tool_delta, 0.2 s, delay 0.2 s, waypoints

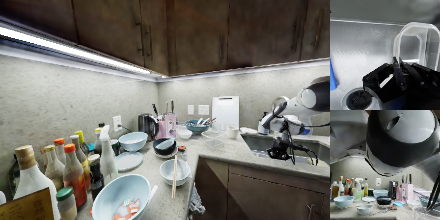R 742 514 661, -27 96 -10, -89 -21 40, 8. Camera 572, -1 15 99, 100 5 0

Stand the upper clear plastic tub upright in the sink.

R489496505500497498493
